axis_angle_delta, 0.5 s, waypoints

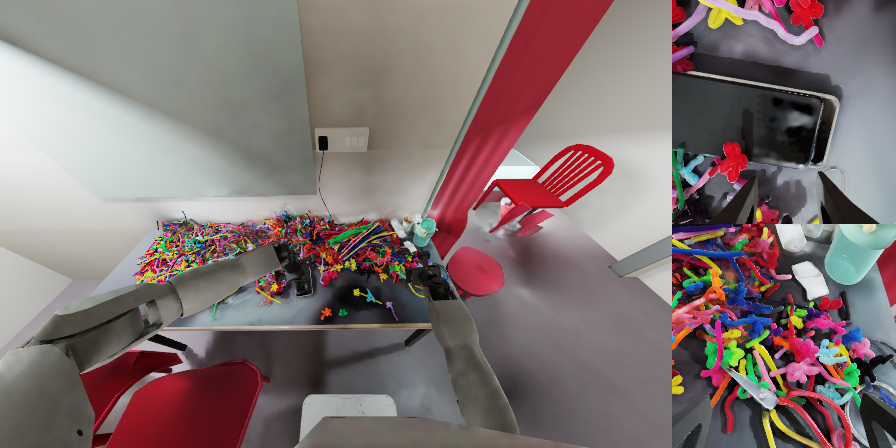R 586 -297 154, 77 -9 -63, 0 -99 14, 89. L 572 232 117, 7 -19 -98, -93 -36 0, 34. Base. Camera 157 61 899, 69 1 -73, 0 -100 -1

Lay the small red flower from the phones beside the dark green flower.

right gripper: 8.9
left position: 4.3 5.4 -0.7; rotation: 0.06 -0.23 0.97 4.3; gripper: 3.4
